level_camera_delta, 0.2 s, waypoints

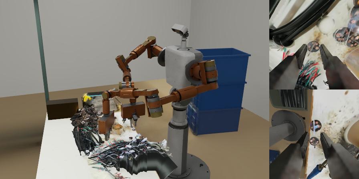R -9 846 1624, 1 100 1, -93 1 -36, 20. L -170 861 1483, 0 100 -1, 26 1 97, 24. Camera 878, 0 34 94, 100 0 0

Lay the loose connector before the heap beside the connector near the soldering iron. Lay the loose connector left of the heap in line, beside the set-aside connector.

R479472523500504500501 L520467505500499501497
